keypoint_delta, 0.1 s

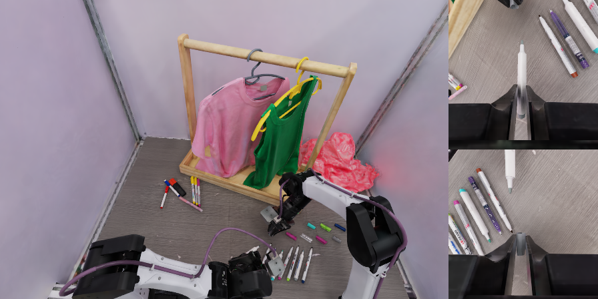R 180 792 338, -60 70 -39, -55 -1 84, 12. L 80 783 247, 44 59 68, 45 51 -73, 12. Camera 864, 1 73 69, 100 -1 0

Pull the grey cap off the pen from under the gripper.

R525510486477496525496498509 L503503501490498509496513491
